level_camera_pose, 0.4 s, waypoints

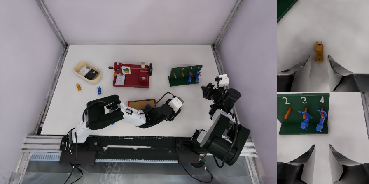R 379 759 444, -11 25 96, 99 0 12, 24. L 201 822 336, 77 35 53, 57 0 -82, 32. Camera 874, -1 88 48, 100 1 0
R595690361489525596599500512024 L550705334577535553557500418032

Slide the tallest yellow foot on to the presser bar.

R595690361489526596599500512023 L553707336578534553556501417031
